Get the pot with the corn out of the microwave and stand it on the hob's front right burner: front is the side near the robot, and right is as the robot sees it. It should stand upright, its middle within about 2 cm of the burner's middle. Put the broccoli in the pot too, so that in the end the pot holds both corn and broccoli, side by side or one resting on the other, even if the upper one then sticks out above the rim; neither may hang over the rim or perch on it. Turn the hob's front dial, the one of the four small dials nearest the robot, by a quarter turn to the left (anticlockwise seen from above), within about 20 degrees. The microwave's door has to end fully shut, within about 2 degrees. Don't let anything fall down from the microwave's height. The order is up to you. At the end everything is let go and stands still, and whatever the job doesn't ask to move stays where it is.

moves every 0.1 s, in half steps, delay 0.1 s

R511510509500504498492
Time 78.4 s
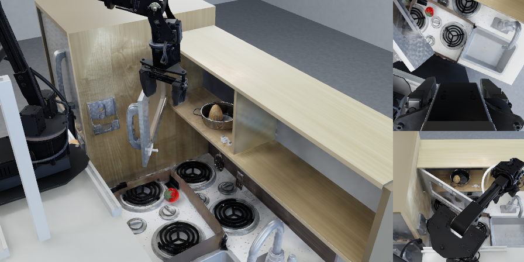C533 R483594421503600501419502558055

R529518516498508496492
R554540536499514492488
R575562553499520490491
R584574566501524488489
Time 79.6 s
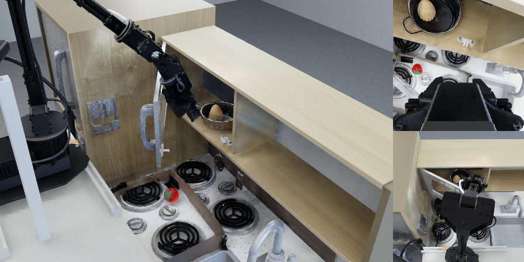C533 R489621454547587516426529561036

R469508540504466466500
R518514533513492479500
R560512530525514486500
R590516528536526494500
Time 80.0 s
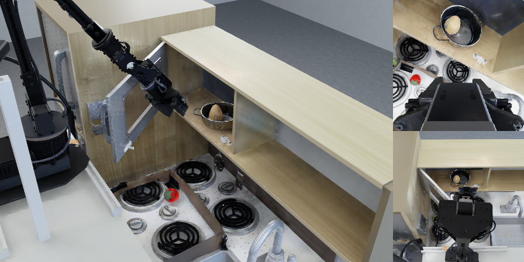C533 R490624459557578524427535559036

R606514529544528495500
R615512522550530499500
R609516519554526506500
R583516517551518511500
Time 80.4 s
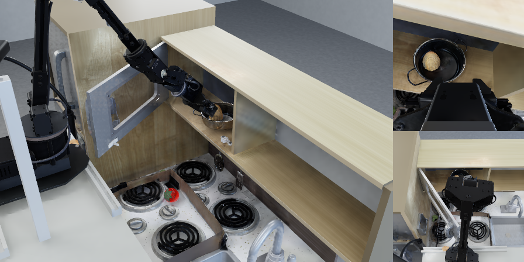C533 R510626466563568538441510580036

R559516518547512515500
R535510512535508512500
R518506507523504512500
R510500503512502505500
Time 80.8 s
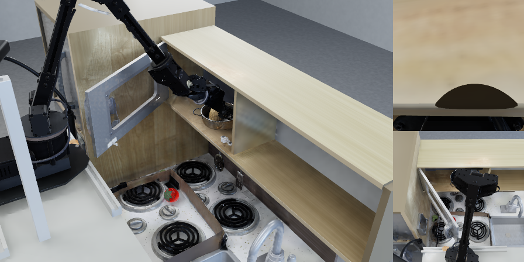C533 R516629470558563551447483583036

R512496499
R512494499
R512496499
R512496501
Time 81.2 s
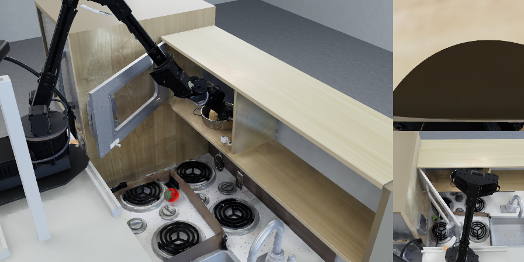C533 R516630470558563551447483583036

R512494501
R506496498
R506496498
R502500498
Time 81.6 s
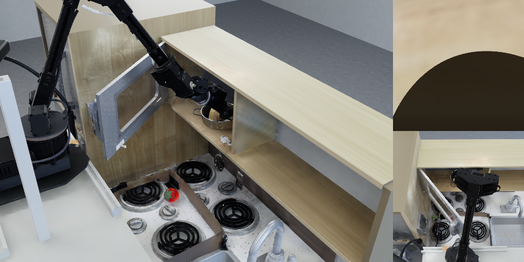C533 R517629470559562551447482583036

hold
hold
hold
R504512504
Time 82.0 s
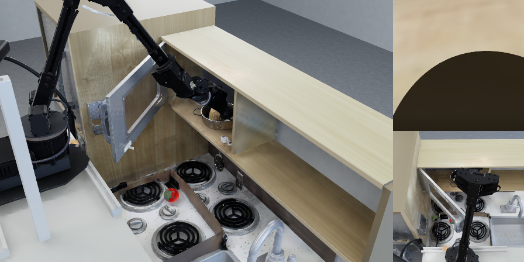C533 R517629470559562552447482583036

R509522509
R513532511
R511538515
R507534514
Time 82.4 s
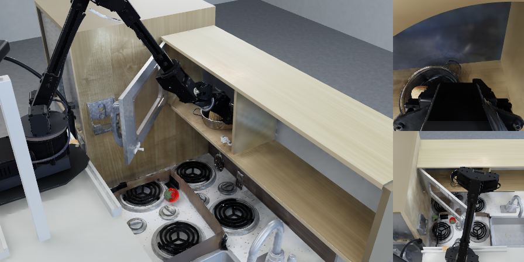C533 R520634470560562551448482583036

R503522512
R499508512500498500465
R497502512500498500465
R497500510500498500479
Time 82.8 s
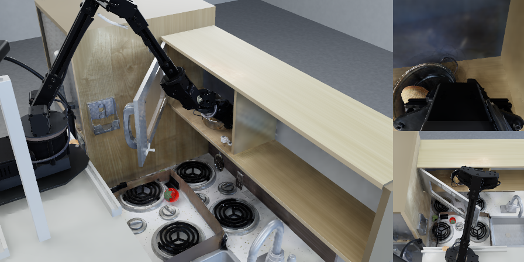C533 R521637471560562551448481584007

R495500508500498500494
R496502506498498500494
R498500506498498500494
R492492499
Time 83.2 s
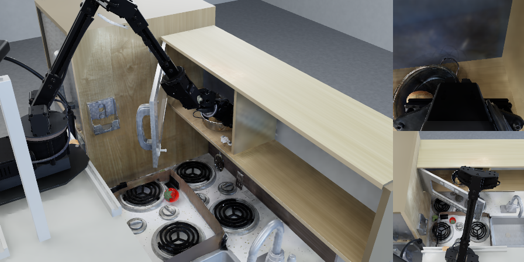C533 R521637471560562551448481583007

R491480491
R489476487
R493468484
R497478486
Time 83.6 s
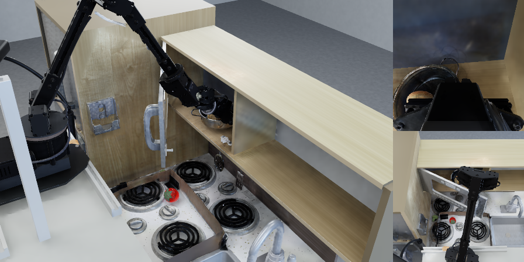C533 R519633472559561553445482582007

R499486488
R501494488
R501494490
R501494492
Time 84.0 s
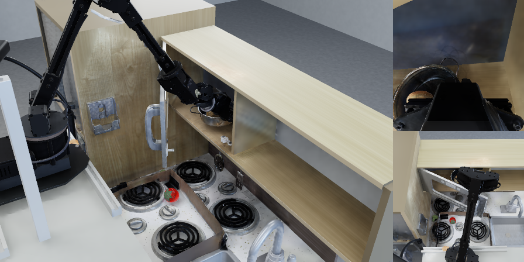C533 R519633471559561553445482582007

R501496490
R501496490
R500498494
hold
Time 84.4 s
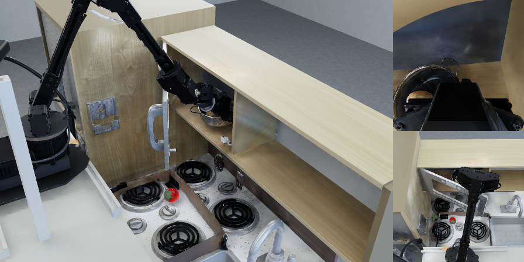C533 R520632470559561552446482582007

hold
hold
R487500491500502500494
R473500484502504500494
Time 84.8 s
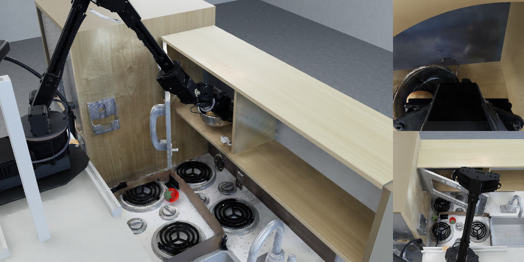C533 R518632470559562552447481583007

R446500466502510500494
R427498455502514498494
R413496446502516498494
R412496442500518498494
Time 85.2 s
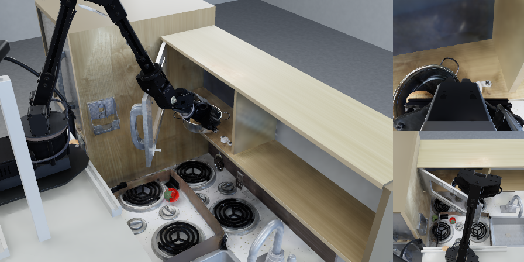C533 R504633461562563547454481587007

R430514435500522498494
R452530431500524498494
R483556421500528500494
R497582416500528506494
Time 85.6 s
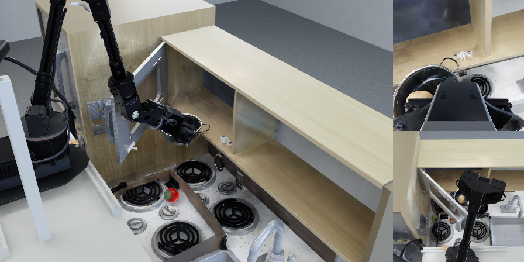C533 R495637448571560537467482593007

R508592412500530506494
R510594412500532504494
R505598428500530502494
R492604441500526502494
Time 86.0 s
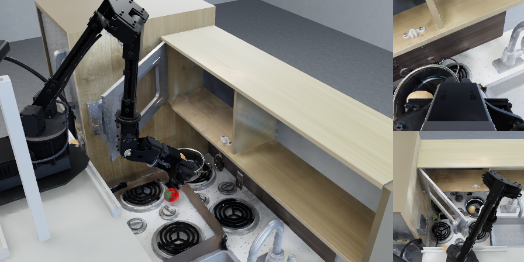C533 R495656432575562522488480597007

R478612467500522502494
R469618482500520504494
R466614496498512504494
R470606500496506502494
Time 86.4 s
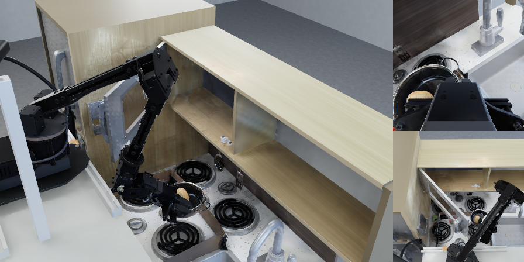C533 R492674427577562512502479598007

R480588505
R488574505
R496552504
R498540504
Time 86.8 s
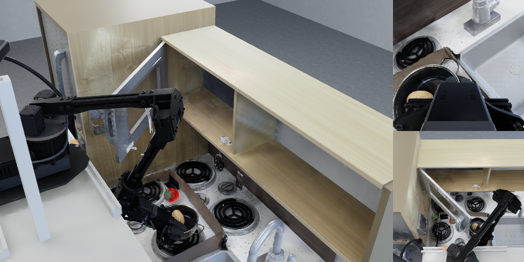C533 R489688427577563511503480598007

R498528504
R500518504
R500512504
R500508504
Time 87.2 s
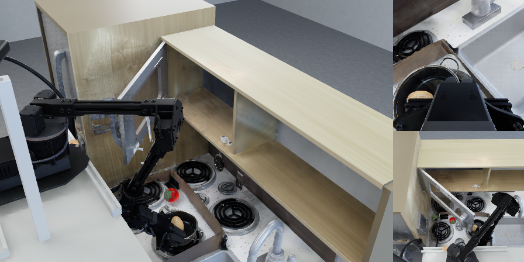C533 R489691427577563511503480598007

R500504504
R500504504
R502504504
R500504504
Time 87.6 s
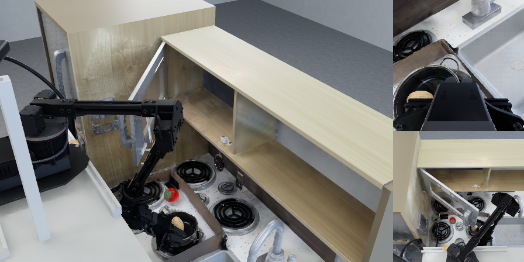C533 R489691428577563511503480598007

R502502502
hold
hold
R502498502500500498516
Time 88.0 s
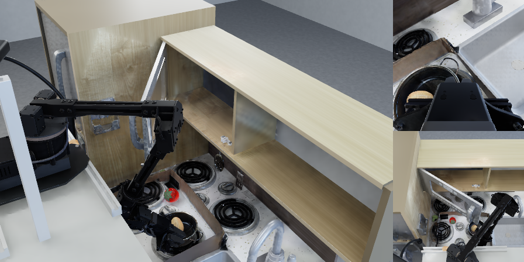C533 R489692428577563511502481598007

R500498500500502498516
R498484500500500500512
R494470500
R510440497
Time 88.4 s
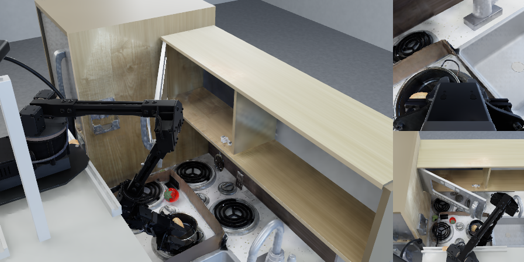C533 R489690428578562511502481598021

R528412496
R539416492
R534436494
R516466495
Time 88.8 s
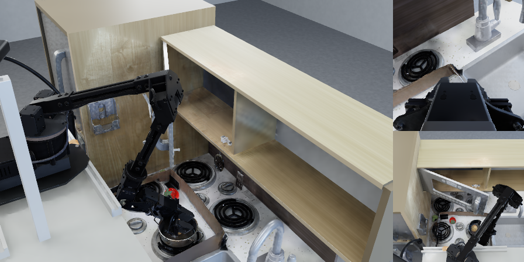C533 R496675427580560510501483599021

R504486498
R494498498
R492500499
R492500499
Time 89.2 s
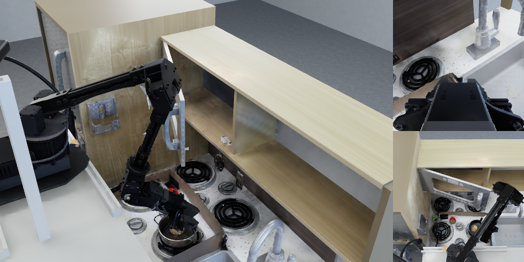C533 R497674427580560510501483599021

R494500500
R496500500
hold
hold
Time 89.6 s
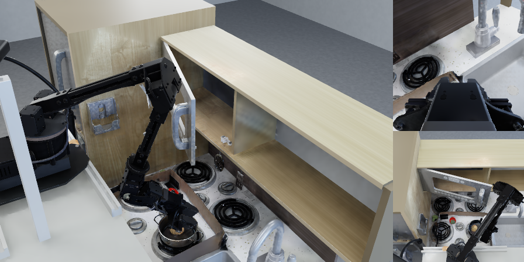C533 R496674427579561510501483598021

hold
hold
hold
R487492509497498508493
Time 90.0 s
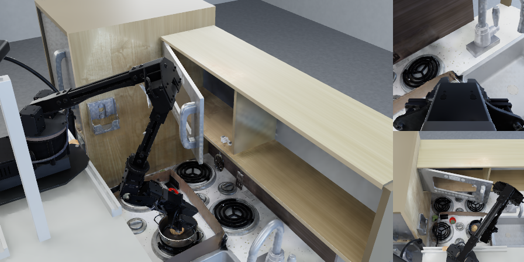C533 R496674427579561510502482598021

R477486519497496514493
R453466543492486526490
R434454562486478533493
R425440575482466531488
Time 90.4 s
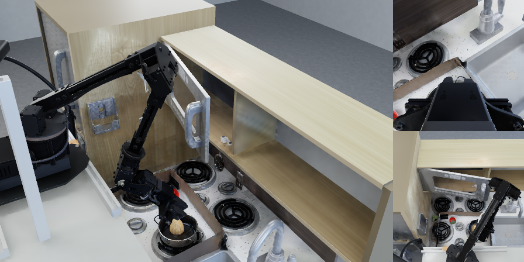C533 R486669433565575511499487599008

R423438581482460529492
R441428582487462519500
R462420584493464508500
R503412582504476498500
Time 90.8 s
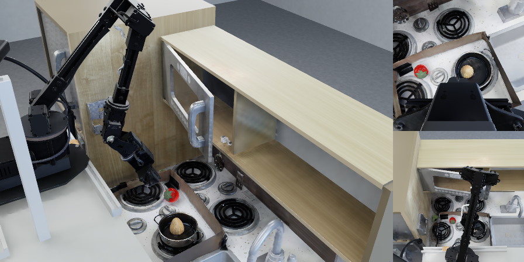C533 R473656447546587515477495597000

R533406580512488495500
R563420576513494489500
R583436578513496485500
R584462566511498489500
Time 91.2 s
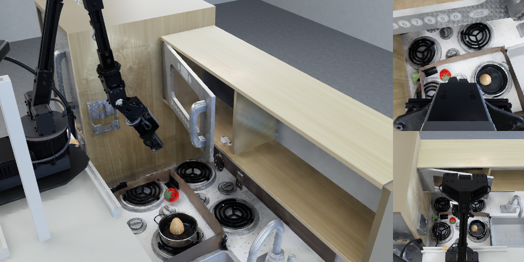C533 R482642461547586522473490596000

R579478553507498492500
R571490543502500494500
R564498536
R552502529500498498500
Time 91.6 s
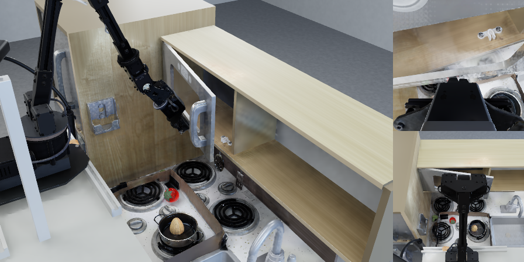C533 R495639468550583524475487596000

R548500529
R531502520
R521504513
R519498511
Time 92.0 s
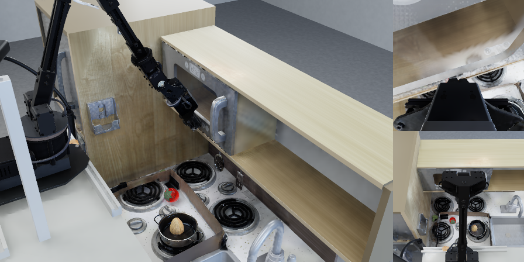C533 R498640470547585523475488596000

R515496509
R513494511502498494500
R515494511502498494500
R515494509502500494500
R513494511502498494500
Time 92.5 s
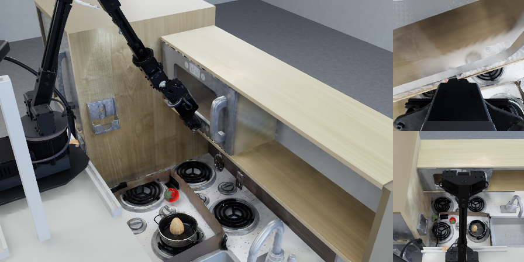C533 R498641470547585523475488596000

R513494509502498494500
R511494509
R511494509
R496496502502500498500
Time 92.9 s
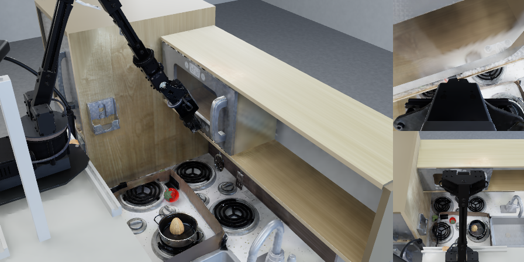C533 R498641470547586522475489596000

R484500493500500500500
R455516481495498508514
R424536465491498515507
R411560458486496525507
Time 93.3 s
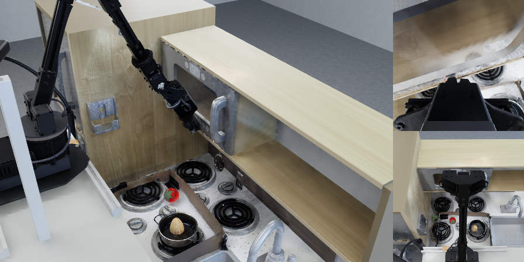C533 R494643468545587522474489596009

R413576458482496529500
R419590457480498531507
R413602454480498535505
R415604456480498535508
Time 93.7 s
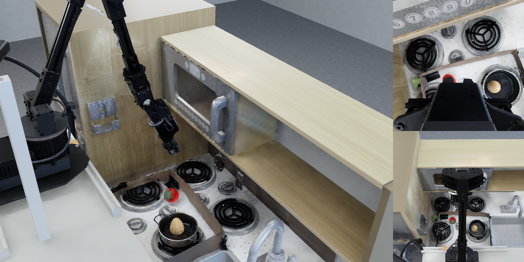C533 R482657462531594514474494596014

R413604452478498537506
R413600452480496535508
R417598454480496531506
R428596461484498525500
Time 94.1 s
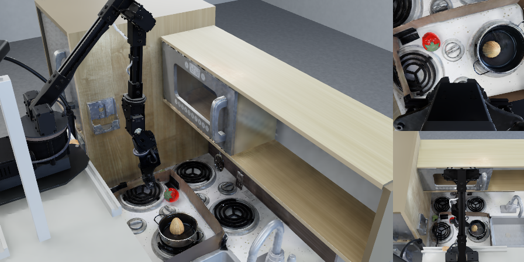C533 R467676454509600502472501596023

R438592468487496521500
R455582477489498515500
R469574484493498510500
R481558491498500506500
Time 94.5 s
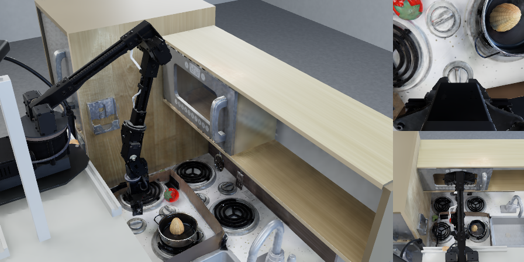C533 R460692451501600497470504595024

R485544491
R487526491
R488516493
R489506491498500502476
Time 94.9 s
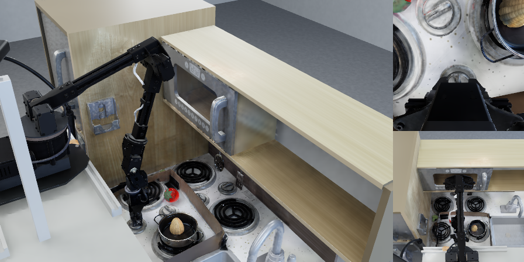C533 R460699450500600496471504596024

R490502493498500502476
R490500493498500502489
R488500493498500504492
R490500493498500502492
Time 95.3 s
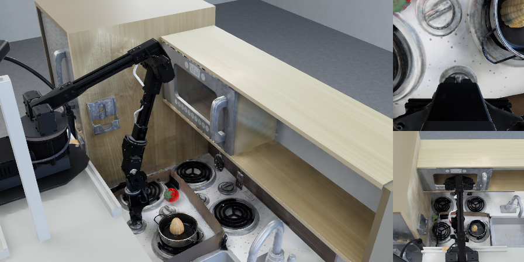C533 R460699450501600496467504594009

R490500493498500502492
R488500493498468504492
R488500493496436504492
R491500491496412504492
R491500491496398506492
R491500491496394506492
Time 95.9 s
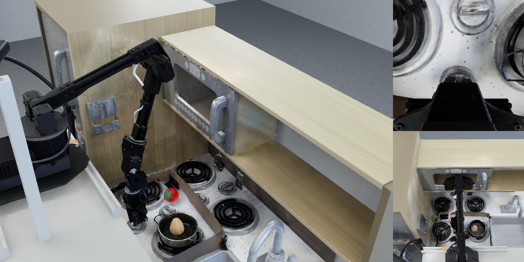C533 R460699450502600497421503561009

R491500491496396504492
R491500491496402504492
R493500491496408504492
R493500491496432504492
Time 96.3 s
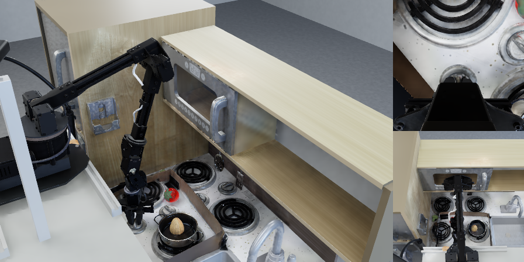C533 R460699450502600497401502489009

R493500491496456504492
R493500491498480504492
R495500492
R495500492
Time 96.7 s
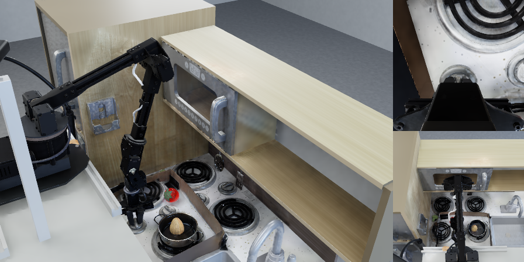C533 R460699450502600497405501470009

R493500489
R495500492
R493500491
R493500491
R493500491
R496498496
R498498498498500502492
R500498498498498502514
R498498498498500502514
R500484500500506500518
R492472497498510504509
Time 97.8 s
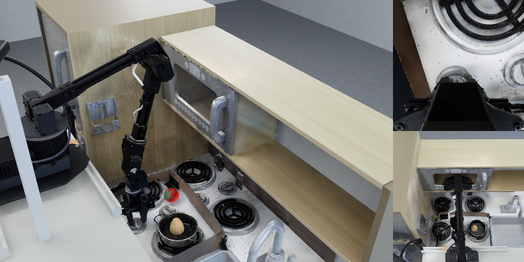C533 R462698451504600499404503471026

R497458512498534502508
R498450524498556502500
R499458540498574502505
R501472550498588500500
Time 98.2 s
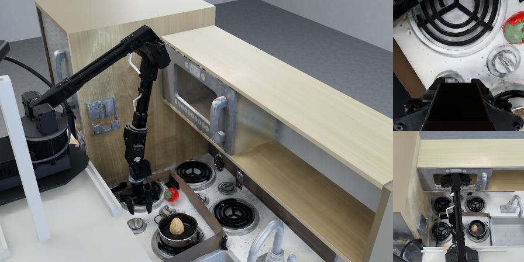C533 R463691457503600496402503518034

R504480556500596500505
R508484559502598500500
R512484559504600500505
R508484557504602502500
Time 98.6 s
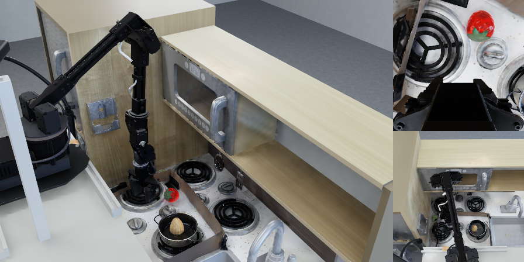C533 R465689469501600496442504581039

R506484559504602504505
R508484559504604504500
R508484557504602506505
R506484555503598508500
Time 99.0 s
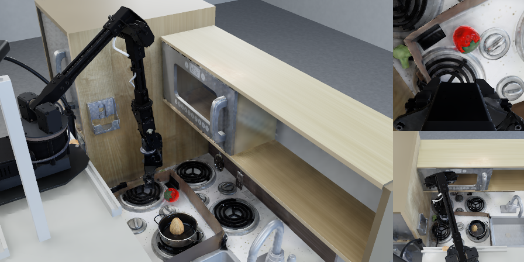C533 R468687480498600499507502600044

R506492559503600510500
R506498563503596510500
R506514569508584507500
R499528570510574507500
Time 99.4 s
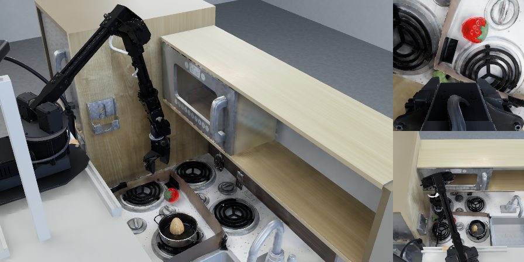C533 R473685495498600508571496570046

R491534548506552506500
R488528527504532506500
R486518507500516506500
R488510495498506504500
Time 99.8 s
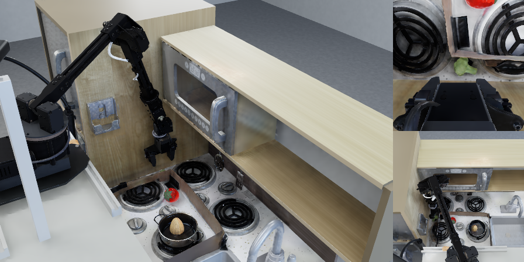C533 R474689504499599514588494548046

R489506491
R489506491
R489506491
R491504491
R492504493
R492504495
R494502496
R496500498
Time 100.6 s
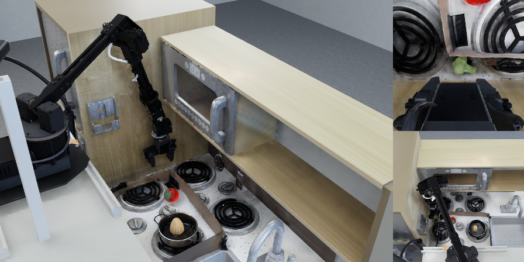C533 R473690504498599514588495548046

R498500496
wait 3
R498512498498500504500
R496524496498500506500
R493538491495500508500
R496544494496500506500
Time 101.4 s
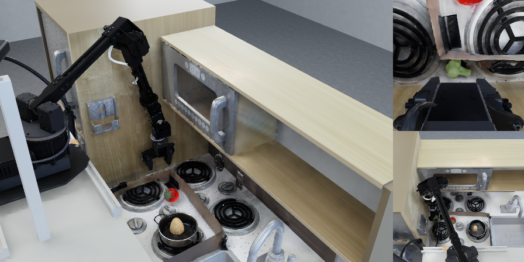C533 R471693502494599511588500547046

R502538498
R500534494
R504522498
R504518498
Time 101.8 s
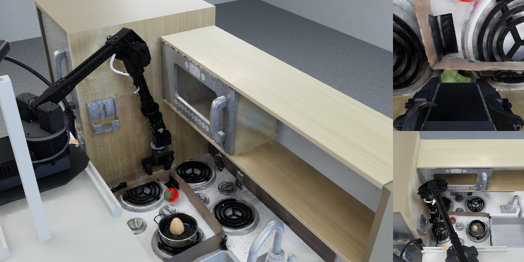C533 R471700502493599510588502547046

R504510500500500500494
R506504500500500500494
R504502498500500500488
R506502500500500498488
